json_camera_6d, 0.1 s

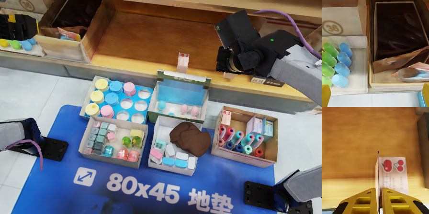R 215 -140 635, 14 -18 97, 98 18 -11, 2. L -410 -244 590, 17 -43 89, 98 18 -10, 93. Camera 703, 0 -47 -88
{"right": {"position": [0.215, -0.140, 0.635], "rotation": [0.154, -0.966, -0.206, 0.978, 0.179, -0.110], "gripper": 0.002}, "left": {"position": [-0.410, -0.244, 0.590], "rotation": [0.121, -0.883, -0.453, 0.978, 0.184, -0.097], "gripper": 0.093}}

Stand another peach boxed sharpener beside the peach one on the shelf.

{"right": {"position": [0.149, -0.144, 0.639], "rotation": [0.141, -0.970, -0.198, 0.984, 0.158, -0.076], "gripper": 0.000}, "left": {"position": [-0.410, -0.244, 0.589], "rotation": [0.121, -0.883, -0.454, 0.978, 0.184, -0.097], "gripper": 0.093}}
